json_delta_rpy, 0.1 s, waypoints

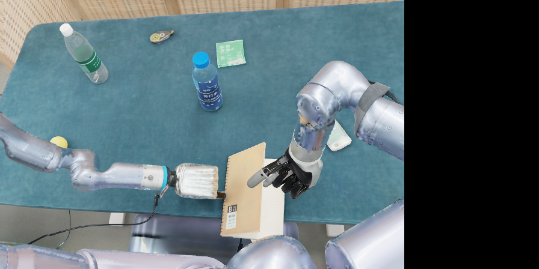R 234 -184 160, -15 92 -35, 29 -30 -91, 82, tips -26 80 127, -36 155 133, -33 84 76, -47 88 63, -61 83 52. L 250 -35 19, 0 10 -100, -3 -99 -10, 82, tips 4 83 130, 18 153 144, 24 80 83, 42 84 81, 55 82 65. Camera 3 -198 858, 43 19 -88, 10 -98 -16

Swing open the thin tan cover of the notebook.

{"right": {"position": {"x": -1.6, "y": -3.8, "z": -2.0}, "rotation": {"roll": -0.6, "pitch": 0.3, "yaw": -0.2}, "grip": 0.82, "thumb": {"thumb_x": -0.1, "thumb_y": -0.3, "thumb_z": 0.2}, "index": {"index_x": 0.0, "index_y": 0.1, "index_z": 0.0}}, "left": {"position": {"x": -0.1, "y": 0.1, "z": 0.3}, "rotation": {"roll": 0.0, "pitch": 0.2, "yaw": -0.3}, "grip": 0.83, "thumb": {"thumb_x": 0.0, "thumb_y": -0.4, "thumb_z": 0.2}, "index": {"index_x": -0.1, "index_y": 0.8, "index_z": -0.1}}}
